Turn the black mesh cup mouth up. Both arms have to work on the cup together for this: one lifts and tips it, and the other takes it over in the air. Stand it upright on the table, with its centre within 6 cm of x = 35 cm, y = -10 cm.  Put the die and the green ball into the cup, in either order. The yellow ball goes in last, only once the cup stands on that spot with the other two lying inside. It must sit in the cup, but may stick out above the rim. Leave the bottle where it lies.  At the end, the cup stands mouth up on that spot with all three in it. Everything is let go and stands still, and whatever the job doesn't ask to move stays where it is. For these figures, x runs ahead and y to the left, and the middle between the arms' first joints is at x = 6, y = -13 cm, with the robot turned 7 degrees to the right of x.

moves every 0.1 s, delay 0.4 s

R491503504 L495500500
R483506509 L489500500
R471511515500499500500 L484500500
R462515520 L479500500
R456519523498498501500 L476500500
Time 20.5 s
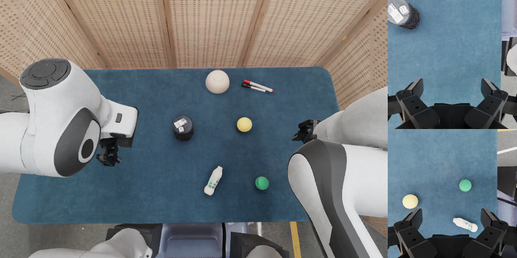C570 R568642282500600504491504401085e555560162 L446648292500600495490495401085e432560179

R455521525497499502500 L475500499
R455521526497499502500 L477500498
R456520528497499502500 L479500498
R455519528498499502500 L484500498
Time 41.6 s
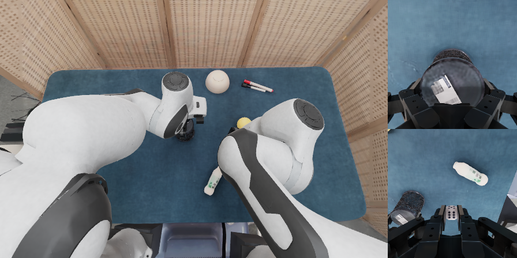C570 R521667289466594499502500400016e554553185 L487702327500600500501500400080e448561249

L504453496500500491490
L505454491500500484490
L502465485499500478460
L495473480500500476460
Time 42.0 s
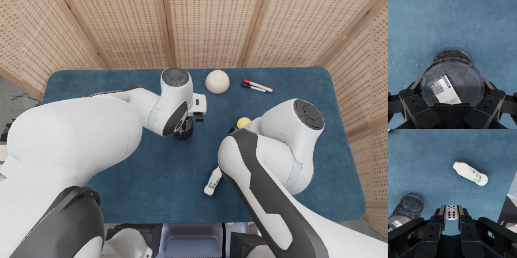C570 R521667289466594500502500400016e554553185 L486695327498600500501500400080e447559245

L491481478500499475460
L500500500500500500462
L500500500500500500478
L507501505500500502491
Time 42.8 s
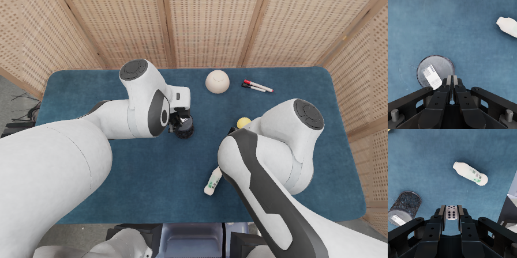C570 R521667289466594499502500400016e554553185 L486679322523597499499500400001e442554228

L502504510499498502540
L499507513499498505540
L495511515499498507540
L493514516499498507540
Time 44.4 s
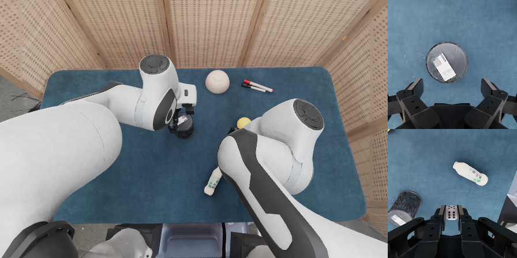C570 R521667289466594499502500400016e554553185 L481684328505600500501500400085e444556237

L497508508
L498506506
L498505505
L498505505
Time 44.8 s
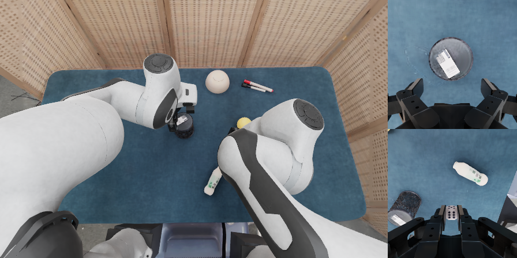C570 R521667289466594499502500400016e554553185 L480686330501600501501501400085e444556239

L498505505
L499504505
L500504504
L501502502
hold
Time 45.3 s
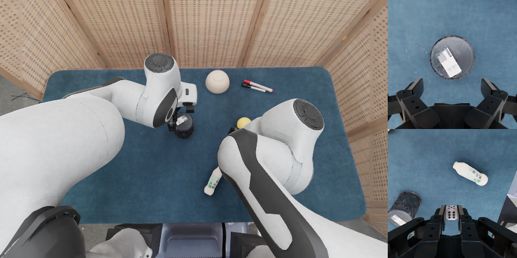C570 R521667289466594499502500400016e554553185 L479686331500600500502500400085e444557240

hold
L500498499
L500498498
L500498498
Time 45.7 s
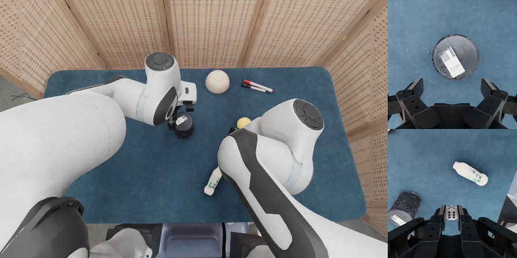C570 R521667289466594499502500400016e554553185 L479688332500600499502499400085e444558242

L500498498
L500498498
L500498498
L500498498
L500498498
L500498498
L500498498
L499498499
L499498499
L499498499
L499499499
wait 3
L499501498
L496510496
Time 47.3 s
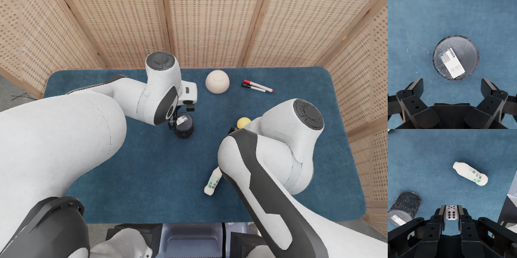C570 R521667289466594499502500400016e554553185 L479687332500600500502500400085e444558242

L494518494
L495525495
L497529498
L501530502
L504530505
L509529508
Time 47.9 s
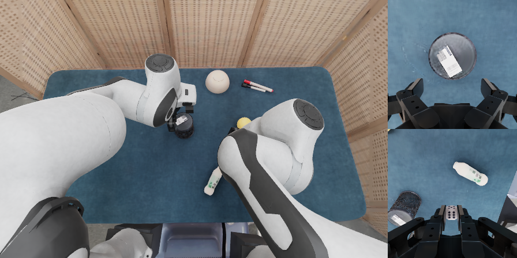C570 R521667289466594499502500400016e554553185 L478689330499600499502499400085e444558242

L513527509
L518523509
L521519510
L519514511
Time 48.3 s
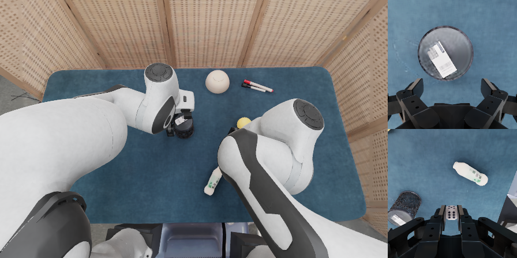C570 R521667289466594499502500400016e554553185 L477695328499600499502499400085e445558244

L518512512
L516512513
L516512512
L515513512
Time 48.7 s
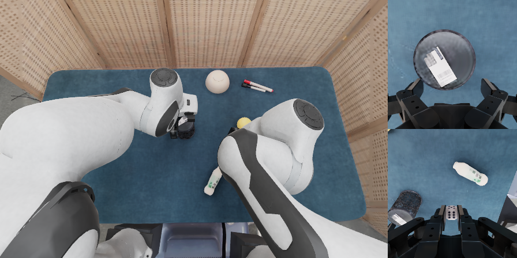C570 R521667289466594499502500400016e554553185 L480698327499600499502499400085e446560246

L516513512
L517514512
L516514512
L514513511
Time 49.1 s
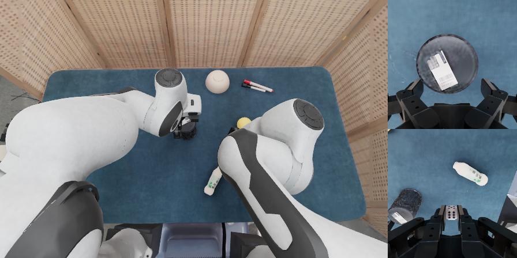C570 R521667289466594499502500400016e554553185 L483699327499600499502499400085e447560247

L511512511
L509512511
L508511511
L508511511
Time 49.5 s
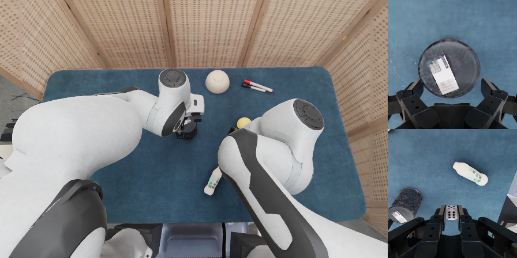C570 R521667289466594499502500400016e554553185 L485699327499600499502499400085e447561248

L507511510
L506509507
L504506504
L502502501
